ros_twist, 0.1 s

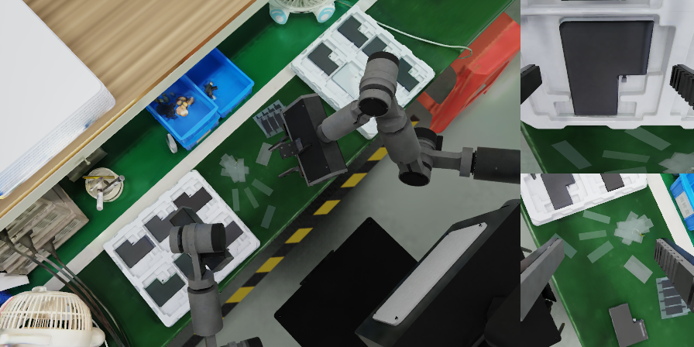R 428 -3 270, 28 37 -88, 90 -41 11, 56. L 433 210 51, -1 -17 -98, 100 -5 0, 80. Camera 268 208 1187, 18 -17 -97, -70 -72 0

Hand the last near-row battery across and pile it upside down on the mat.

right_twist: {linear: {x: 0.000, y: 0.000, z: 0.000}, angular: {x: 0.00, y: 0.00, z: 0.00}}
right_gripper: {position: 0.056}
left_twist: {linear: {x: 0.001, y: -0.022, z: 0.007}, angular: {x: 0.00, y: 0.00, z: 0.00}}
left_gripper: {position: 0.080}
